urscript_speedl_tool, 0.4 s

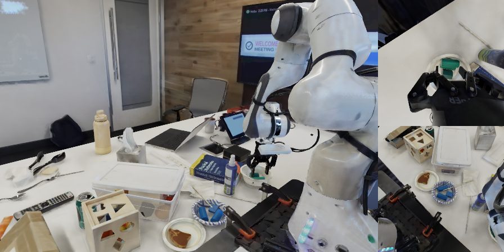R 354 562 959, 0 100 -1, -99 0 -15, 67. Camera 632, 1 33 94, 100 -3 0

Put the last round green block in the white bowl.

speedl(in_tool([0.043, 0.006, -0.175, -0.01, -0.02, 0.00]), a=5)
rq_move(29)
